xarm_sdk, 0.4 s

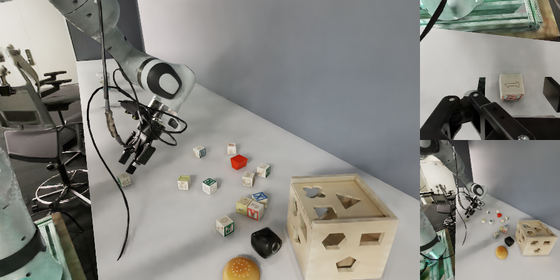R 303 127 58, -70 3 -71, 5 100 -1, 68. Camera 113 -591 471, 52 73 -44, 80 -60 -6
arm.set_servo_cartesian([303.2, 127.4, 58.2, -179.2, -44.5, 176.6])
arm.set_gripper_position(666)

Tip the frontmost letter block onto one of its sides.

arm.set_servo_cartesian([305.5, 127.8, 53.1, -180.0, -45.3, 178.3])
arm.set_gripper_position(667)
